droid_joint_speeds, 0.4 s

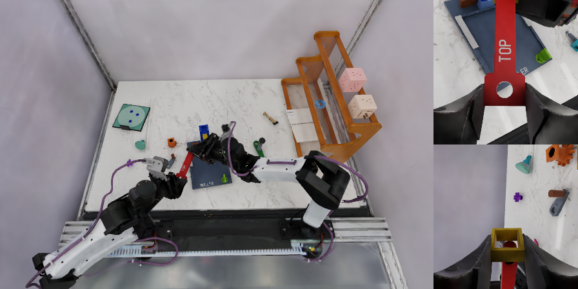R joints 55 99 50 33 4 74, 266 122 164, 60 76 -25, 6 -35 -93, 31. L joints -53 12 21 -31 -21 -27, 156 170 150, 80 -48 -36, -38 -87 31, 41. Camera -167 28 953, 50 0 -87, -1 -100 -1

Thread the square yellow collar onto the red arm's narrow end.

[0.00, 0.00, 0.00, 0.00, 0.00, 0.00, 1.00, 0.00, 0.00, 0.00, 0.00, 0.00, 0.00, 1.00]
